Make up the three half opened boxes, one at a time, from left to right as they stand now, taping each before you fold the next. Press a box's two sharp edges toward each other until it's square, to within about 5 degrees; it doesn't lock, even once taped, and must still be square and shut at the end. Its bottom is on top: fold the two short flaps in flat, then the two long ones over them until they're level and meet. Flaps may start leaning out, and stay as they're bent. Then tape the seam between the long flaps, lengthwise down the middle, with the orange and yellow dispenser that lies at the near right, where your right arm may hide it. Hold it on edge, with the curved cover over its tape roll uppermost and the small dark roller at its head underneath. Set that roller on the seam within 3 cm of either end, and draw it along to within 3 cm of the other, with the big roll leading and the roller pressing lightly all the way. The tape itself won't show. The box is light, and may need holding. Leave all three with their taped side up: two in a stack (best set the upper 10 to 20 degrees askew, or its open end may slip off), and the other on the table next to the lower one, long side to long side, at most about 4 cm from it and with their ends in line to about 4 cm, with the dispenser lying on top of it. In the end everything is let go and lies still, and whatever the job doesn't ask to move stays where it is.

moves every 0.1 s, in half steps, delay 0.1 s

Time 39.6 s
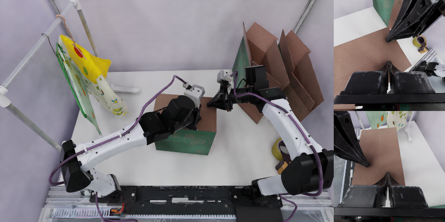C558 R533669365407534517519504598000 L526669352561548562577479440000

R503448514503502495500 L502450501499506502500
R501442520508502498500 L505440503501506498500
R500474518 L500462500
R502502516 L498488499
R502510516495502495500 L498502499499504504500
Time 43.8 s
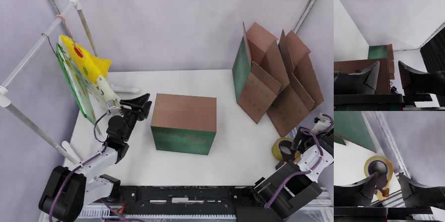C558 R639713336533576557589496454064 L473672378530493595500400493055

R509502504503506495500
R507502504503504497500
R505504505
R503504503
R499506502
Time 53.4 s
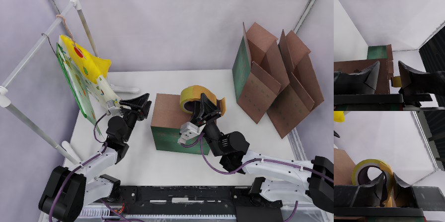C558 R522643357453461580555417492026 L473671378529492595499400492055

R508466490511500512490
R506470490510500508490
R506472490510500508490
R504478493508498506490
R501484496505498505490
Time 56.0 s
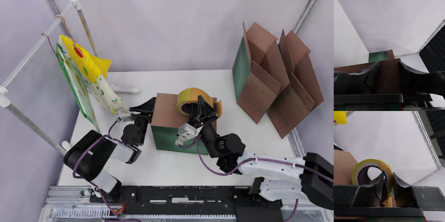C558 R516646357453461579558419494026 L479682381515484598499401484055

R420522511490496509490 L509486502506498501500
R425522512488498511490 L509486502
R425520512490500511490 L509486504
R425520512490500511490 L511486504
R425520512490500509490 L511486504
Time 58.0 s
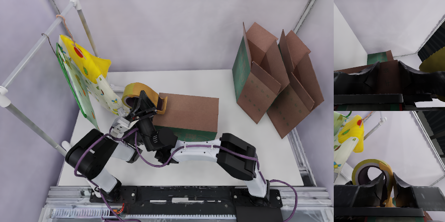C558 R469644363459456580565425492026 L479680382514481597499402481055

R483492498496494499490 L490502500
R487478497496494499490 L489502498
R489470496496496499490 L490502500
R491466498 L484504502
R498462499 L479506505496492499500
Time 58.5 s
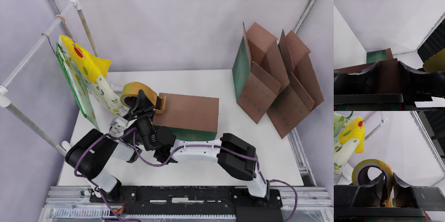C558 R467643363458457580564424493026 L481679381518480596498402480055

R502460500 L479506505496490499500
R506460501 L477506506496490499500
R508462500 L473510506496490499500
R512462497 L469514507494492499500
R514462497499500506490 L469518507494492499500
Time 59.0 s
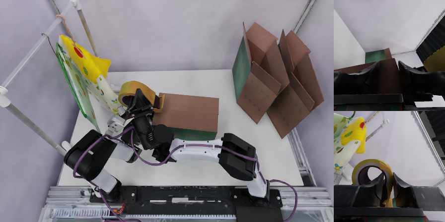C558 R465642363457459580562422494026 L480678381518478596498402478055

R514462499499500506490 L474518504494494499500
R514462499500500508490 L486520501492498502500
R514462499499500506490 L492518500494498501500
R514466497499500506490 L492518500494498501500
R514470497501500506490 L492520500492498502500
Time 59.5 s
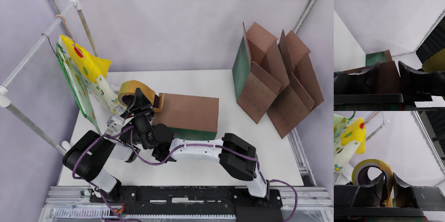C558 R465640363457459580562422494026 L478678381516478596498402478055

R512480499 L492520500492498502500
R504494501 L492518502494498501500
R499506502 L496512501
R497510503 L498508500
R497510503 L500506500
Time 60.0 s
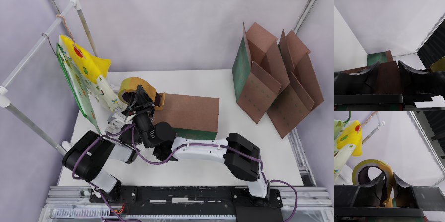C558 R467636363458457580565424493026 L477679381515480597499402480055

R497510503 L500506502
R497510503 L500504502
R497510503 L500504502
R497510503 L500504502
R497508503
R496508501
R496508501
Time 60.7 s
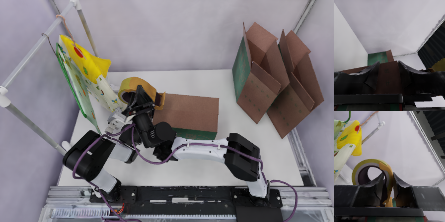C558 R467636363458457580565424493026 L477680381515481597499402481055

R496508501
R496508501
R496508501
R496508501
R498508500
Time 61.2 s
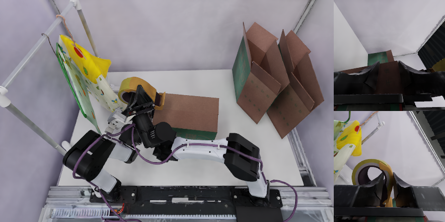C558 R467636363458457580565424493026 L477680381515481597499402481055

R498504500
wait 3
R541498507488502495490
R581492512477502491490
R624476512473504492490
R661442513473508500490
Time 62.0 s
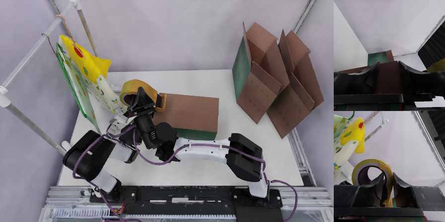C558 R469639363455463581561421498025 L477680381515481597499402481055

R680430513476512512490 L504498499500504500500
R679450509474512512490 L510500498500506502500
R668492505471510509490 L502516493497510515500
R658524508468510505490 L498530490494514528500
R654544507466510506490 L484534485498516550493
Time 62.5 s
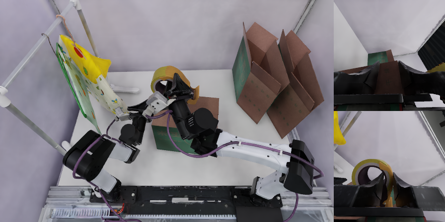C558 R505623364463469588569428503025 L476681382517482597501402481055

R653550505465510508490 L479532480500516570493
R654554498466510512490 L486524475507520581487
R650558493468510514490 L497524472509524588492
R645570488469510516490 L509538469508528593488
R638582485467510516490 L513548468506528595493
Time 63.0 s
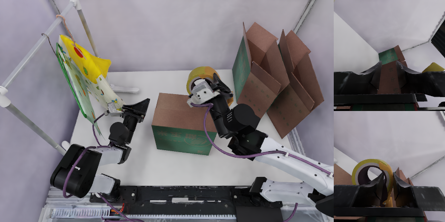C558 R537626364475478594577437506025 L470680379529485595536410474040

R634592483465512517490 L513548468508528595488
R633598479463514519490 L511542469510528592492
R627608474463516519490 L508536471514530591487
R623616471464518521490 L506526474517530590492
R615624466464522521490 L506522472519532588488
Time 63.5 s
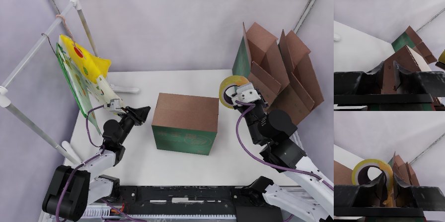C558 R566636359489489599586449504025 L470685374546497589570440461021

R612626463462526523490 L507524468521534588492
R605630458463528525490 L512518464521536581489
R600632455463530527490 L520512462522538577494
R596636453464534529490 L532504463520538565494
R593640451462536530490 L542498461519538553500
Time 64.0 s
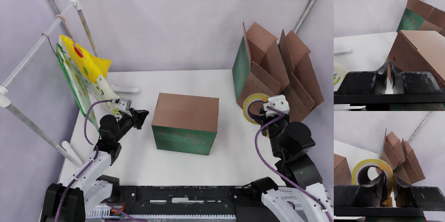C558 R588651352509503600591460493025 L471685370558508581580477445007

R589638450464538531490 L543498465514534540495
R583642451463538534490 L538496470511528528500
R581642450463540534490 L524496480507518519500
R581638450463542535490 L515492486505512511500
R583638453464544537490 L510490489504510507500
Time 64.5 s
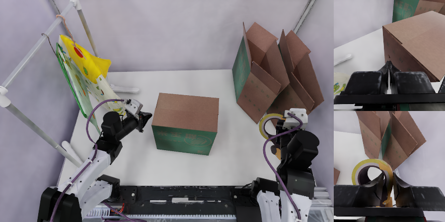C558 R608672341535524590592471472025 L476686366567515573574496433000

R584640455462544538490 L508488492505508503500
R586646463455540544490 L508484492505508503500
R588650465448538549490 L509484494504506501500
R591644476448532549490 L507484494504506501500
R593634484450528547490 L507490494
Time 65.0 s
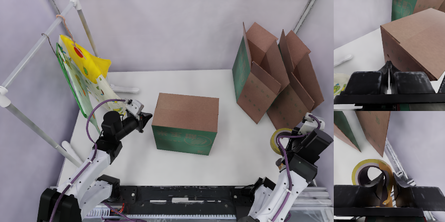C558 R627696333549558565585483451025 L477685366568516571573498431000

R569592498472516527490 L505498495
R553550506489508507490 L501502498
R532528503501504494490
R516540496500502498490
R501550485495502505490
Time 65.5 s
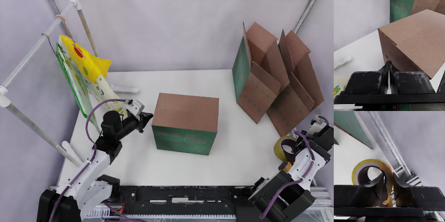C558 R637713333543575550583489446025 L478684365570516570571499430000

R491550480492502508490
R490532482493502506490
R492522485495502503490
R492522485495502503490
R490524484493504506490
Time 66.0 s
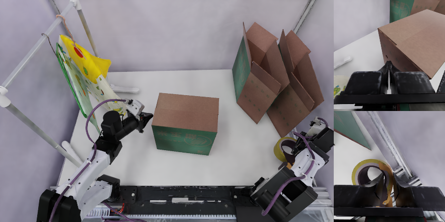C558 R638716333542576550583489446025 L478684365570516570571499429000

R490522484493504506490
R493516487495504505490
R495510489495502503490
R498508490
R498506492
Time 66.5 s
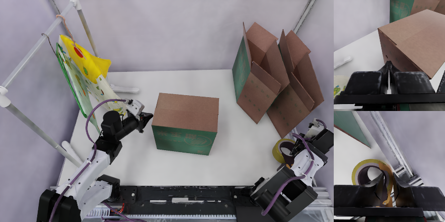C558 R637719332541577549583490446025 L478684365570516570571499429000

R496506493
R497504495
R497502497
hold
hold
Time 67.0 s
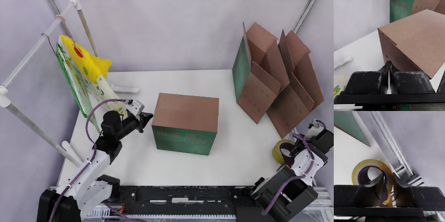C558 R637719331541578547583489445025 L478684365570516570571499429000

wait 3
R507510511505502495490
R515520519508502492490
R508536515507502494490
R503540512504502499490
R500530508504502499490
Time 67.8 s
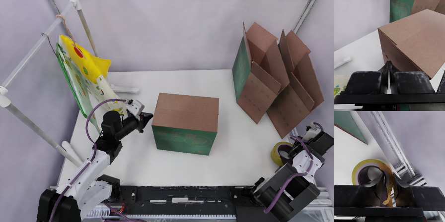C558 R636726330540580545583489445025 L478684365570516570571499429000

R498522509502502500490
R498518507
R495516503
R492516502500502502505
R492516502
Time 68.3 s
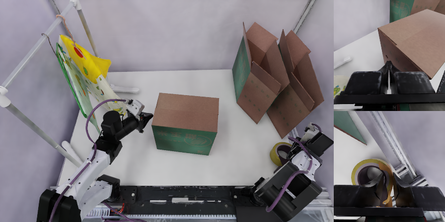C558 R637726330542578546582489444025 L478684365570516570571499429000

R492516502
R492516502
R492516502
R492516502499500504515
R492516502499500504515
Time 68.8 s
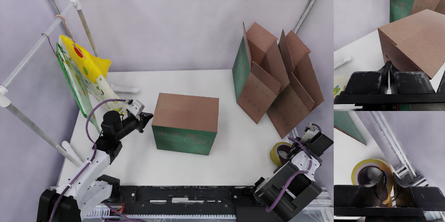C558 R637727331542578546582489444027 L478684365570516570571499429000

R492514502501500504513
R494508501
hold
hold
hold
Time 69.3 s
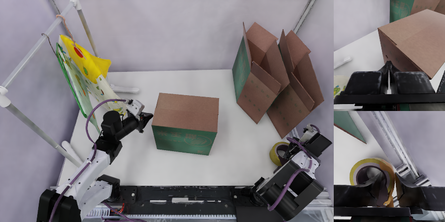C558 R636729331541579545582490443039 L478684365570516570571499429000

R494502499499498502521
R489504496499498504521
R492480502504496501515
R498456507510496498500
R499430513517496494500
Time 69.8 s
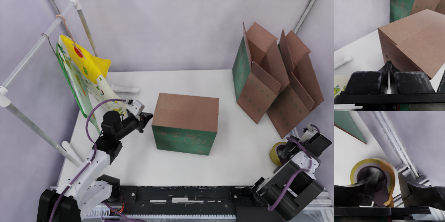C558 R636728331541579546582490444060 L478684365570516570571499429000

R502410516522496491500
R495392522529494485500
R485382524535492483500
R445404538535480490491
R412428554532468495491
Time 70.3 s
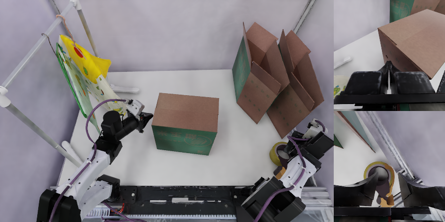C558 R635711335547563561583491445058 L478684365570516570571499429000

R382448567527456502485
R370464568524452505491
R367474556522452507487
R368478552520454507492
R371470545524454507487
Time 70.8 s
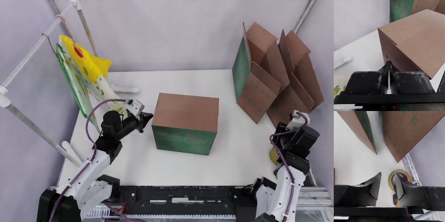C558 R613701348526550583596496472039 L478684365570516570571499429000

R373462547526454506492
R378454541530456503487
R378448539532456503492
R378440533534458504487
R379438527536458504492
